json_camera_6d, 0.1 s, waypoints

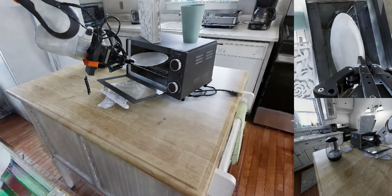R -69 -155 713, 89 16 42, -34 84 41, 3. Camera 378, -5 -85 -53
{"arm": {"position": [-0.069, -0.155, 0.713], "rotation": [0.287, 0.513, -0.809, -0.343, 0.844, 0.413], "gripper": 0.003}}

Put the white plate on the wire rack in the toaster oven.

{"arm": {"position": [-0.031, -0.164, 0.748], "rotation": [0.284, 0.495, -0.821, -0.376, 0.845, 0.380], "gripper": 0.000}}
